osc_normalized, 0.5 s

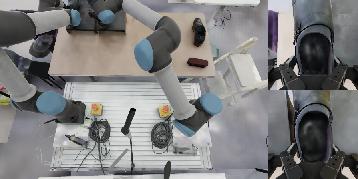R 633 214 138, 35 -1 -94, -5 -100 -1, 72. L 649 445 135, 36 -3 -93, -5 -100 1, 76. Camera -188 -8 935, 34 -1 -94, 0 -100 1

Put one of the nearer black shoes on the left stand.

[-0.008, 0.001, 0.021, 0.002, -0.009, -0.007, -1.00, -0.003, -0.001, 0.009, 0.005, 0.011, 0.006, -1.00]
